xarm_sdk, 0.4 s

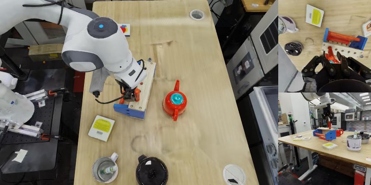R 592 -61 185, 19 -2 -98, 10 100 0, 53. Camera 588 -392 848, 3 45 -89, 100 -6 1
arm.set_servo_cartesian([592.5, -60.6, 185.2, 180.0, 11.2, 174.3])
arm.set_gripper_position(513)

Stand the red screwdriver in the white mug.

arm.set_servo_cartesian([601.9, -60.5, 181.9, 180.0, 12.0, 174.3])
arm.set_gripper_position(510)
